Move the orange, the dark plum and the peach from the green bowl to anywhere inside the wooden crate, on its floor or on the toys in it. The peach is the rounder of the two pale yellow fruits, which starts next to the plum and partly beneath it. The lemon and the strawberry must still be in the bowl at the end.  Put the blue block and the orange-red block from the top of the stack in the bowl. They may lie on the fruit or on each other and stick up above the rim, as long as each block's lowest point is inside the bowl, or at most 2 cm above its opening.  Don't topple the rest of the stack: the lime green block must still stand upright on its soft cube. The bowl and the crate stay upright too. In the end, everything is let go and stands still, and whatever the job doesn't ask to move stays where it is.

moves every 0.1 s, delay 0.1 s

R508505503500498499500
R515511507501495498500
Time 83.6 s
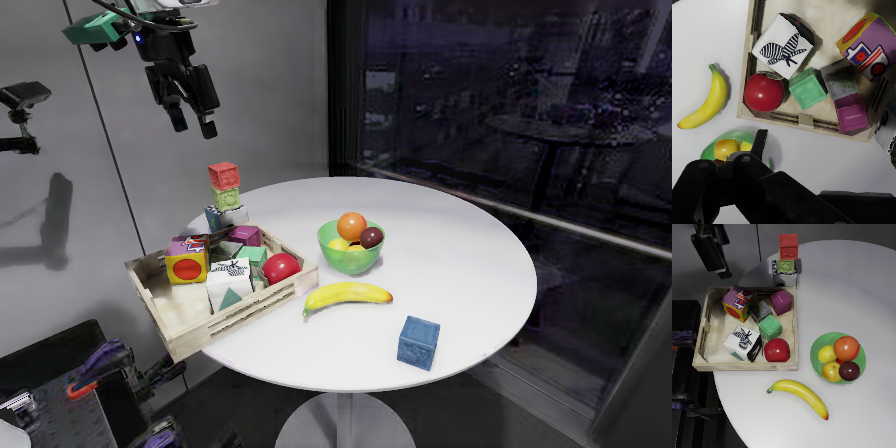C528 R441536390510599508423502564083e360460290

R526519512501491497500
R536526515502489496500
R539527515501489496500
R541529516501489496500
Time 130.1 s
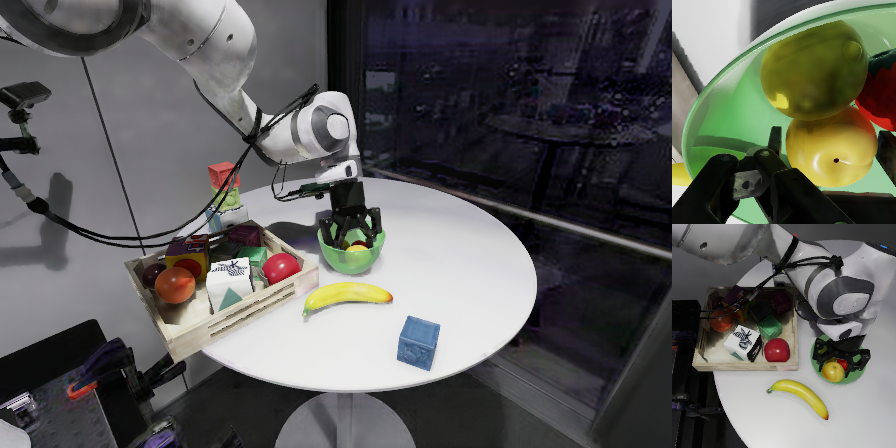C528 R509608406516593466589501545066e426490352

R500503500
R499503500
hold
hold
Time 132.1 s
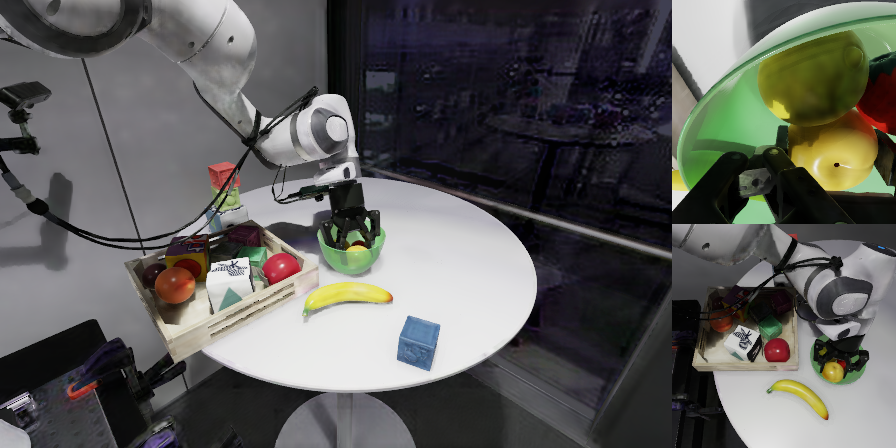C528 R510608406517592465590500544057e426490352

R499462494
R497452494
R495445493
R494443494499499503490
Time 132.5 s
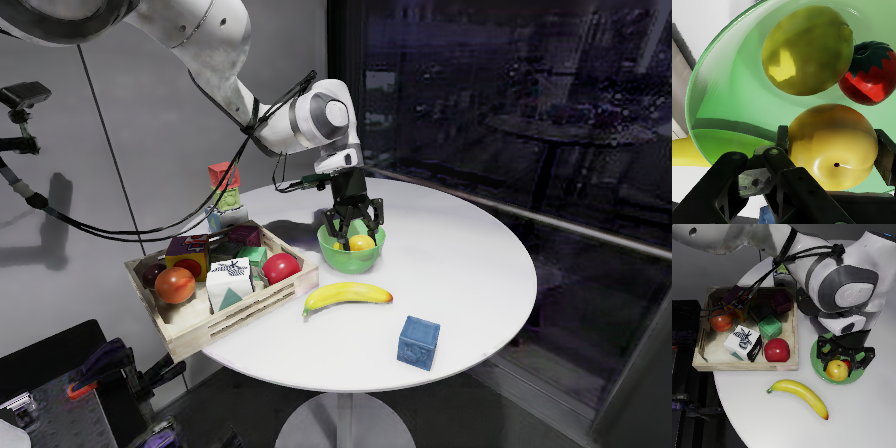C528 R511600405519592465590497543057e424486350

R492443496499499503490
R491460498500499504490
R491477500500499505490
R491492500500499505490
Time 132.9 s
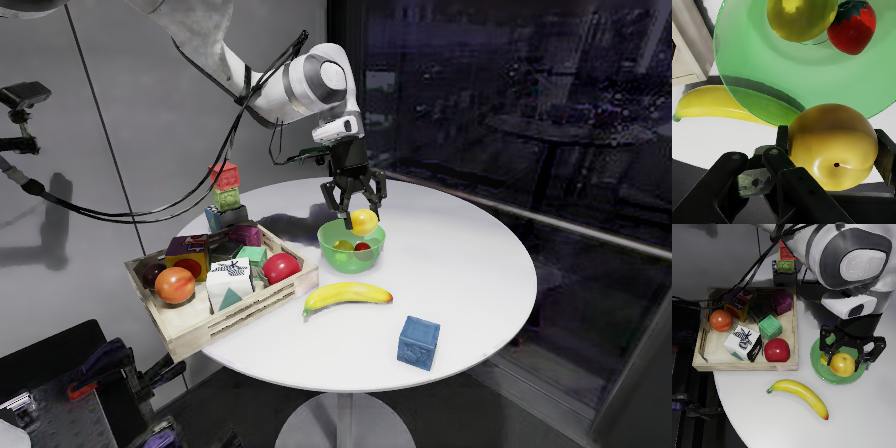C528 R512584404521591465590496544057e420481347

R492500500500499505490
R492501500500499505490
R492501500500499505490
R494500500501500504490
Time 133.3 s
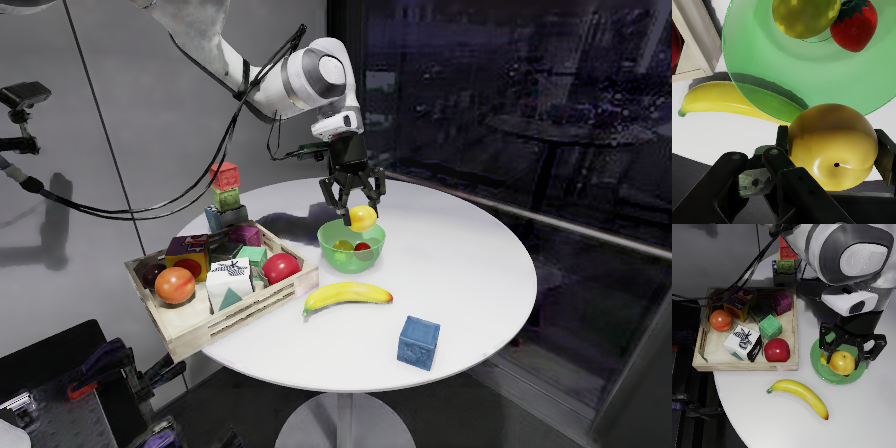C528 R511583404520591464590498544057e420480346

R497499501
hold
R501498500
R501498500
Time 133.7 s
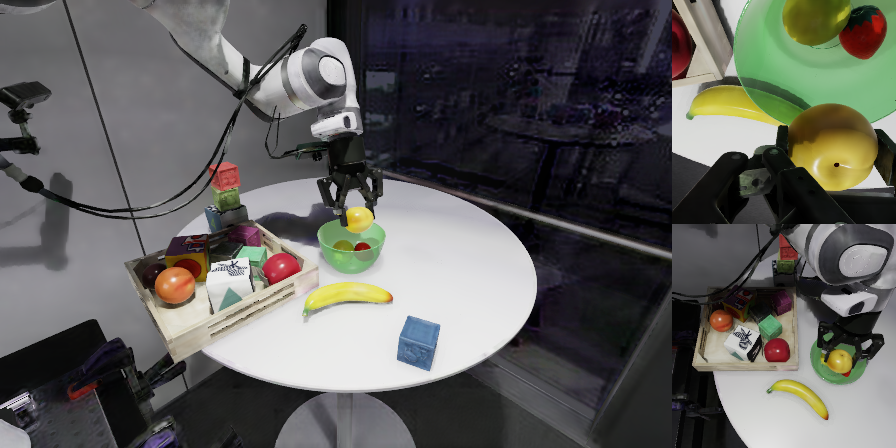C528 R509584404517592465590500544057e420480346

R501498500
hold
hold
hold
